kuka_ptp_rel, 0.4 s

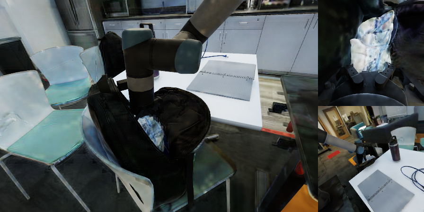R joints -174 -50 99 -141 -86 36, 624 219 10, 4 8 -100, -50 -86 -9, 85. Camera 381 532 369, 40 -71 -57, -89 -44 -8

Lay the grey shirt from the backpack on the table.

PTP_REL {A1 0.31, A2 0.04, A3 -0.05, A4 -0.12, A5 -0.61, A6 0.26}
GRIP(45.0)
